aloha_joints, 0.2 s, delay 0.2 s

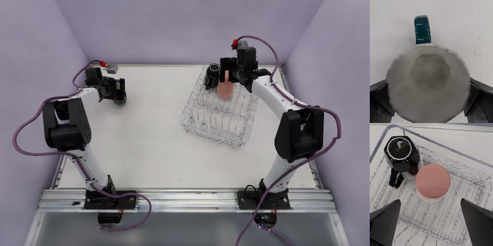R joints 13 105 86 -16 7 5, 509 -203 193, 81 6 -58, 8 -100 1, 88. L joints 9 112 73 -5 13 12, 495 352 76, 72 -12 -68, -15 -99 1, 80. Camera -111 12 855, 49 0 -87, 0 -100 0
[0.159, 1.954, 1.273, -0.090, 0.228, 0.211, 0.91, 0.228, 1.841, 1.506, -0.283, 0.128, 0.086, 1.00]

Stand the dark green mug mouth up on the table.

[0.160, 1.957, 1.265, -0.079, 0.228, 0.210, 0.44, 0.204, 1.969, 1.524, -0.185, 0.105, 0.076, 1.00]
